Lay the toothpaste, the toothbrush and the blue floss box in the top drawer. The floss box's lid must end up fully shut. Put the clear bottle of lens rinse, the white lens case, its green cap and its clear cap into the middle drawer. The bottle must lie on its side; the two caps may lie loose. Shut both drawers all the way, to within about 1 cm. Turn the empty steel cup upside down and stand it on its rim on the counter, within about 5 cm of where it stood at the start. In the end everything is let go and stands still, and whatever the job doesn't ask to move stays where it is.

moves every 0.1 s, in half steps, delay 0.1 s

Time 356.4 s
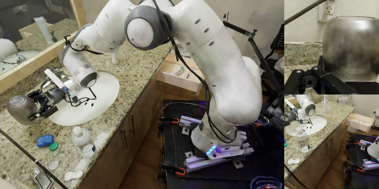C546 R377624343432500427427493568085e505543366

R492566503499500482490
R492562503499500486490
R492550501499498488490
R492542499499498488490
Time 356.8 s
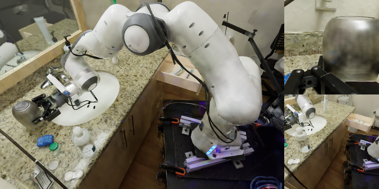C546 R376633344431503427427496569085e503547367

R494534498499498490490
R496530498499500490490
R496526496499500490490
R498522496499498490490
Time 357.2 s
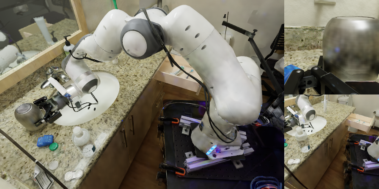C546 R376637344431503427427497568085e502551368

R498518496499498492490
R498514496499498492490
R498510496499498492514
R500510494499498492500
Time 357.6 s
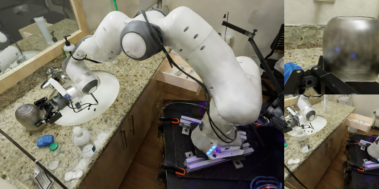C546 R376638345431503427427497568085e501552368

R500510494499498490500
R502512494499498490500
R502512494499498492500
R500512494501500492500
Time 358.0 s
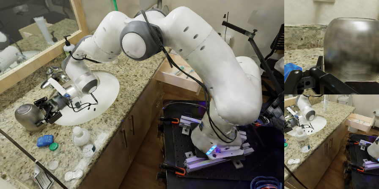C546 R375638345432504427427499568088e501552368

R500510496
R500508496
R500504498
hold
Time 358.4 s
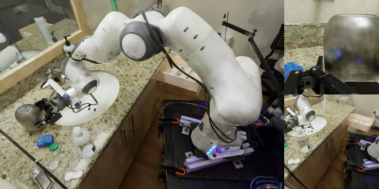C546 R375639344432505427427501568088e501552367

R513496515
R524494528
R539490543
R552482550
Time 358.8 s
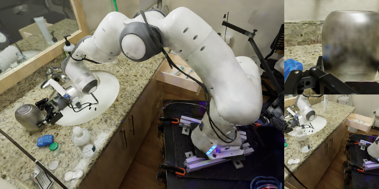C546 R376641346432507427427500568088e501552367

R564468555
R572458556
R570418550
R569382542
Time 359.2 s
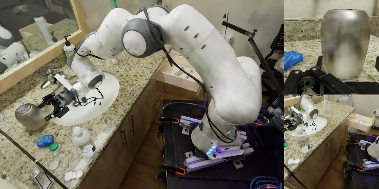C546 R381640355432508427427500568088e504549370

R567354536496498502494
R568340532498498502494
R572344530498500502485
R576352530498500502490
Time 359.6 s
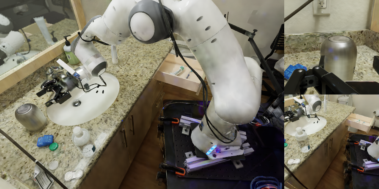C546 R386622362432507427427500568081e510538371

R580362531496500500481
R582368533496500500490
R567406520496500502491
R552442504
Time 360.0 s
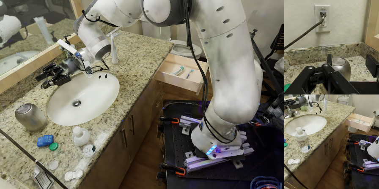C546 R393603369432507427427500568061e519527369

R539474491
R529492484
R525494486
R521492492
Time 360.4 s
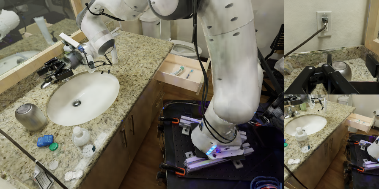C546 R396599370432507427427501568061e523523368

R514488497
R508488501
R502490500
R498496500
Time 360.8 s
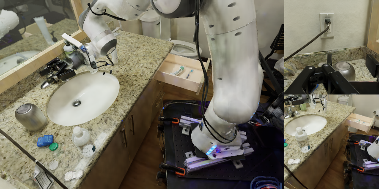C546 R399598369432506427427501568061e524522368

hold
R496504500
R496504502
R496504504
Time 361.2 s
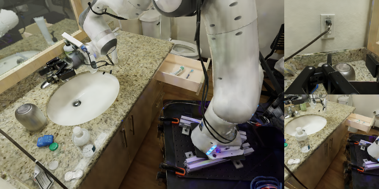C546 R399597368432505427427500568061e525521368

R496504504
R496504504
R496504502
R494504501
R494504501
R494504501
R494504501
R494504501
R494502501
R494500501
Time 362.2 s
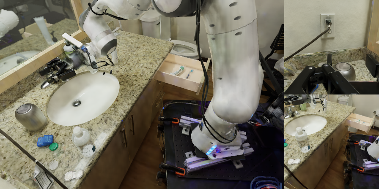C546 R399598368432505427427500568061e524521368

R496498504
R496498504
R496498502
hold
hold
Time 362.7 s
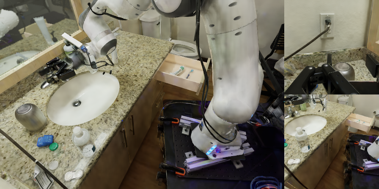C546 R399598369432506427427500568061e524521368

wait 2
R500502496502498500500e498500498
R503512484508494499500e499500494
R507526464518488499500e495498490
R515544441532478501500e492498481
R523564418546466502500e490496475
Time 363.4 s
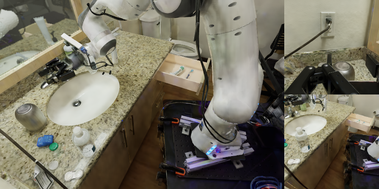C546 R399599367433508426426497567061e524522367

R532576406558458503500e489494467
R538584403568450508500e487494463
R546590405575442512500e488492457
R551590414581434519500e490490453
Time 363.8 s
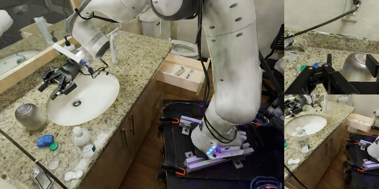C546 R402611353448528419414479547061e522522363

R554588426584428523500e492488449
R553582440586420529500e494486447
R550572454588414533500e497484444
R541560465587408537500e501484442
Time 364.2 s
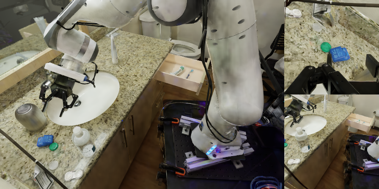C546 R408625341473557422410457501061e519521357

R530544476585404541500e505482442
R517528485581400543500e507482442
R505514490577396544500e511482445
R493500493573396542500e510482447
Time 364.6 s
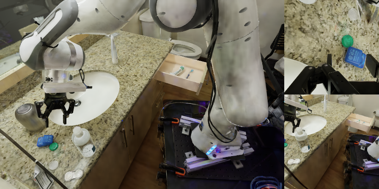C546 R410634335491582444434453442061e517521349

R483490493569398542500e512484451
R475478490565402539500e514484453
R471470488559408535500e516484457
R469464483552414530500e517484463
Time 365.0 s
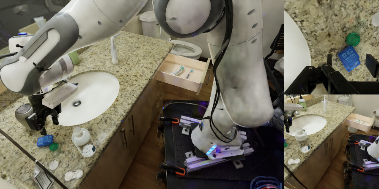C546 R406634331493595471482470406061e517520341

R471462484546424526500e517486469
R475464488538434523500e516486475
R482468495531448517500e516488481
R494474501523464512500e515488487
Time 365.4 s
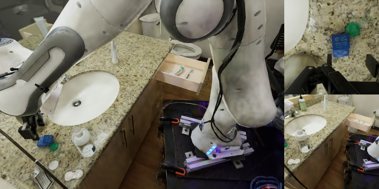C546 R400630326486598487521490403061e518519337

R503480512516478505500e515488493
R509486517512488503500
R510488521510492501500
R512488521508494501500
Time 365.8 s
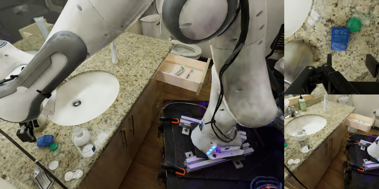C546 R398629324483598490531496405061e518519335

R512488519508494501500
R512488519508496501500
R513490517506496500500
R513494511
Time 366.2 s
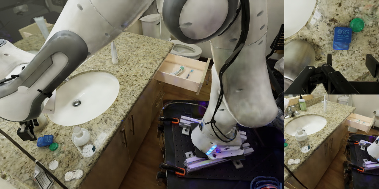C546 R398628325483598492532498405061e518519335

R514498505
R512500501
R508502499
R504502498
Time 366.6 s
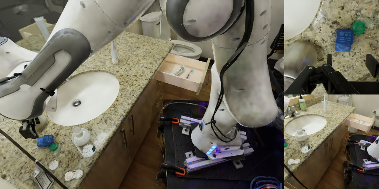C546 R399627327483598493534499406061e520518335

hold
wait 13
R496516500500506500500
R494534500500510500500
R492558497500514500500
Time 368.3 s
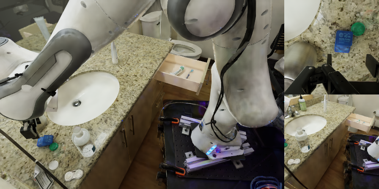C546 R399628327483598493533499406061e520518335

R490576497500518498500
R492568495500514498500
R490564495500512498500
R490554495500510500500
